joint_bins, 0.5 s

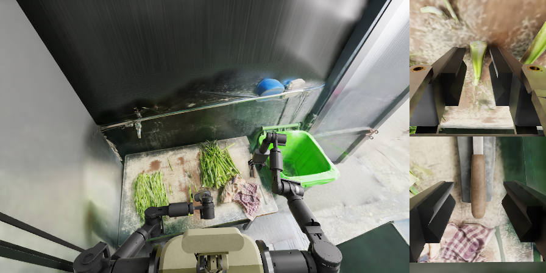R joints -27 88 106 -39 -14 100 -6, 597 -367 88, 0 0 -100, -9 -100 0, 44. L joints 32 113 -1 -63 -29 96 78, 461 43 20, 47 15 -87, -29 96 1, 22. Camera -60 30 1245, 64 -4 -77, -5 -100 1

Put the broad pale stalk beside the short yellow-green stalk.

128 128 128 128 128 128 128 149 123 128 122 122 126 136 129 79
